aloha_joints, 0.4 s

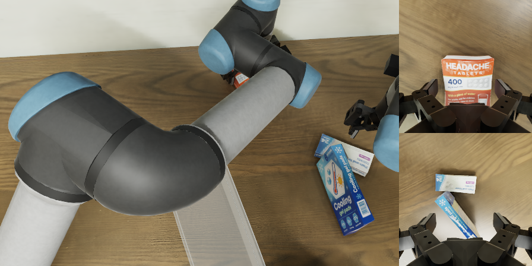R joints -214 -100 125 -115 -90 -9, 395 -353 197, 0 0 -100, -42 -91 0, 85. L joints -221 -41 71 -120 -90 116, 661 -156 29, 1 0 -100, -38 93 0, 85. Camera 55 8 1038, 41 -3 -91, -8 -100 0
[-3.865, -0.712, 1.234, -2.097, -1.573, 2.028, 1.00, -3.728, -1.739, 2.177, -2.013, -1.571, -0.152, 1.00]

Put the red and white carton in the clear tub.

[-3.866, -0.711, 1.242, -2.105, -1.569, 2.022, 0.73, -3.728, -1.739, 2.177, -2.013, -1.571, -0.152, 1.00]
